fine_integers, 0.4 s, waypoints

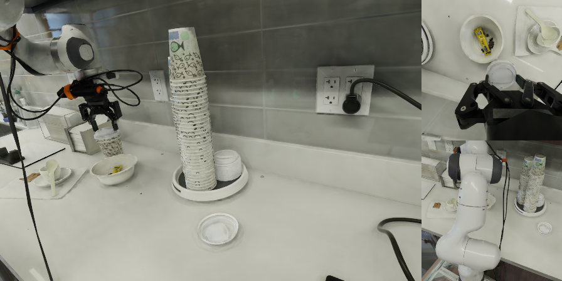R 594 361 143, 0 0 -100, -52 86 0, 78. Camera 215 -515 423, 67 64 -39, 65 -75 -11
59378,36056,14326,-8405,30230,-12,7837

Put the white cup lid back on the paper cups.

59402,36091,17262,-8441,30344,84,8860
